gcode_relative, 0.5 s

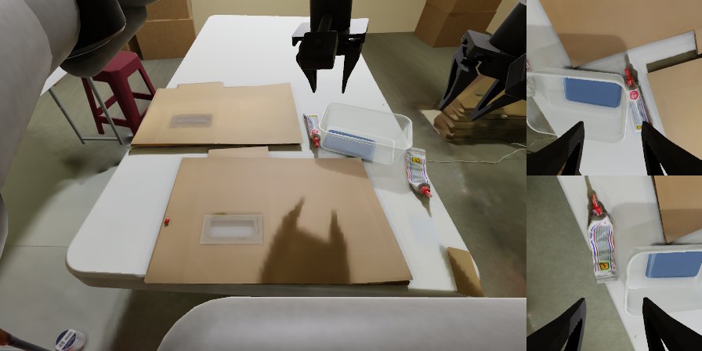R 414 -250 148, 6 14 -99, 33 93 15, 45. L 480 -58 149, -3 -16 -99, 33 93 -17, 46. Base. Camera 63 56 365, 69 -1 -73, 0 -100 1

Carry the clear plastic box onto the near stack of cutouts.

T1 G91 G1 X0.0 Y0.0 Z0.0 A0.0 B0.0 C0.0 S44.9
T2 G91 G1 X-0.2 Y-0.2 Z-0.3 A0.0 B0.0 C0.0 S45.1
M100 (base) 24.4 0.9 0.0
